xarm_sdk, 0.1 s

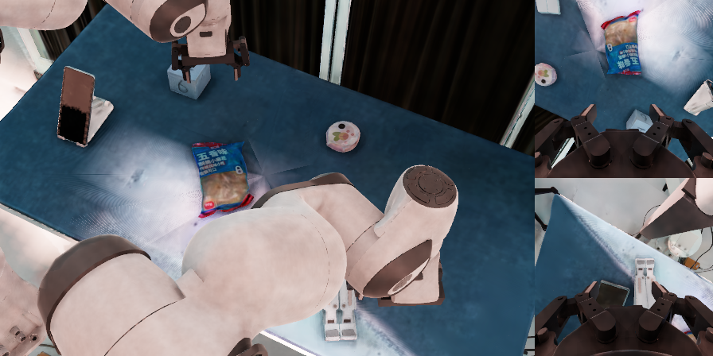R 325 -354 164, -1 0 -100, -53 85 0, 85. L 550 132 199, 5 2 -100, -57 82 -1, 85. Camera -158 -399 1193, 47 27 -84, 50 -86 0
right.set_servo_cartesian([325.4, -354.0, 163.8, 179.8, -0.3, -147.7])
right.set_gripper_position(850)
left.set_servo_cartesian([550.1, 132.5, 198.6, -179.6, 3.0, -145.4])
left.set_gripper_position(848)

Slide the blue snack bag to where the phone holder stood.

right.set_servo_cartesian([325.2, -354.0, 163.8, 179.8, -0.3, -147.7])
right.set_gripper_position(848)
left.set_servo_cartesian([548.8, 128.3, 200.8, -180.2, 0.2, -146.9])
left.set_gripper_position(845)
